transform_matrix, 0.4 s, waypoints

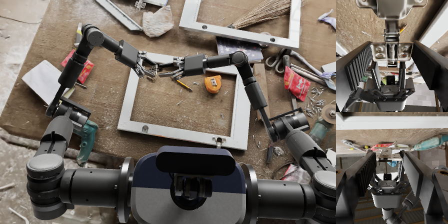R 531 109 142, -3 92 -39, -100 0 8, 39. L 537 152 130, -7 -67 -74, 100 -1 -8, 51. Camera -41 46 1296, 31 2 -95, 6 -100 0
right matrix: -0.073 -0.997 -0.029 0.531 -0.390 0.002 0.921 0.109 -0.918 0.078 -0.389 0.142; gripper: 0.039
left matrix: -0.047 0.997 -0.067 0.537 0.738 -0.010 -0.674 0.152 -0.673 -0.081 -0.736 0.130; gripper: 0.051

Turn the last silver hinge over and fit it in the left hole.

right matrix: -0.072 -0.997 -0.019 0.533 -0.393 0.010 0.920 0.107 -0.917 0.074 -0.392 0.142; gripper: 0.000
left matrix: -0.046 0.997 -0.067 0.536 0.739 -0.011 -0.673 0.152 -0.672 -0.080 -0.736 0.130; gripper: 0.011
